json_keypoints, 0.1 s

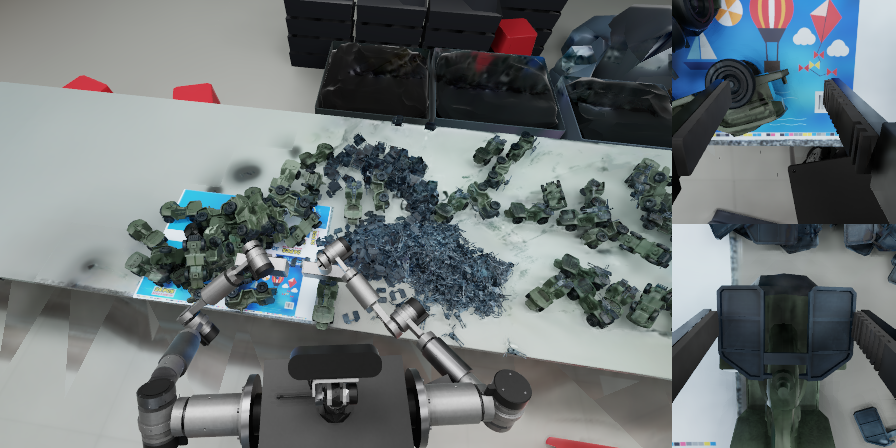R 493 0 107, 25 -5 -97, -19 -98 0, 63. L 480 210 176, 18 -2 -98, -17 -99 -1, 46. Camera -105 9 1384, 55 -3 -83, -4 -100 1
{"right": {"points": [462.2, 5.8, 223.0, 500.4, 40.4, 106.9, 484.7, -41.2, 107.2]}, "left": {"points": [458.1, 213.2, 293.9, 474.2, 177.9, 175.7, 485.2, 242.5, 176.1]}}

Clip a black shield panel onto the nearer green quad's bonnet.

{"right": {"points": [463.3, 6.7, 218.2, 498.9, 21.7, 102.6, 490.9, -20.4, 102.6]}, "left": {"points": [457.9, 212.2, 297.6, 474.9, 176.9, 179.7, 486.0, 240.2, 179.9]}}
